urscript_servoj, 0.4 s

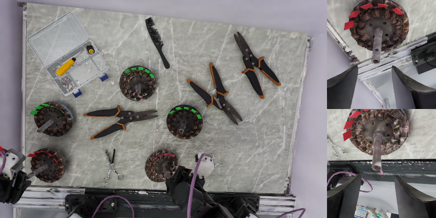R joints 54 91 77 -61 -3 74, 158 -12 159, 11 24 -96, -31 -91 -27, 51. L joints 48 93 82 -85 12 70, 171 487 165, 10 -21 -97, -38 -91 16, 52. Camera 477 96 804, -10 -8 -99, 5 -100 8
servoj([0.9469, 1.5815, 1.3410, -1.0656, -0.0472, 1.2864]) # right
rq_move(108) # right
servoj([0.8292, 1.6154, 1.4387, -1.4914, 0.2096, 1.2233]) # left
rq_move(104) # left

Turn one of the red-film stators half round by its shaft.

servoj([0.9544, 1.5949, 1.3476, -1.0611, -0.0676, 1.2997]) # right
servoj([0.8431, 1.6449, 1.4366, -1.5286, 0.1727, 1.3491]) # left
rq_move(106) # left
